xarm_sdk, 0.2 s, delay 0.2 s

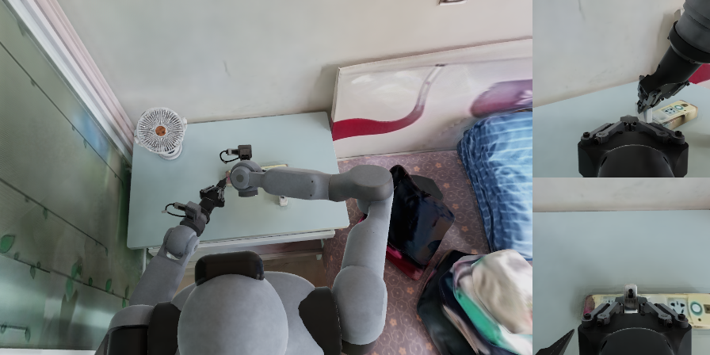R 582 -10 56, 53 0 -85, 1 -100 1, 19. L 528 63 96, 82 -47 -32, -50 -87 0, 0. Camera -45 -48 1268, 43 -2 -90, -9 -100 -2
right.set_servo_cartesian([581.9, -10.2, 56.3, 179.7, -32.0, 0.9])
right.set_gripper_position(176)
left.set_servo_cartesian([528.0, 62.6, 95.7, -179.3, -71.2, -30.6])
left.set_gripper_position(0)

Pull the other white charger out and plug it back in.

right.set_servo_cartesian([578.8, -11.1, 45.3, 179.6, -31.8, 0.8])
right.set_gripper_position(0)
left.set_servo_cartesian([527.8, 62.5, 95.9, -179.2, -71.2, -30.6])
